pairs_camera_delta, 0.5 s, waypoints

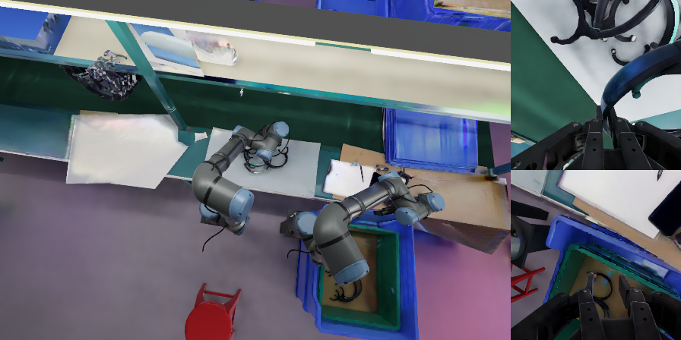R 639 217 1223, -27 29 92, 92 -19 34, 35. L -2 -198 1386, -40 -2 91, -58 78 -24, 10. Camera 1429, 0 -27 -96

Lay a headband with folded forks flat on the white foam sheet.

R: position x=-49 y=-149 z=-48 rotation rx=+5.1 ry=-7.1 rz=-0.3 grip=-1 | L: position x=+1 y=-1 z=+0 rotation rx=+0.4 ry=+0.2 rz=-0.1 grip=-10
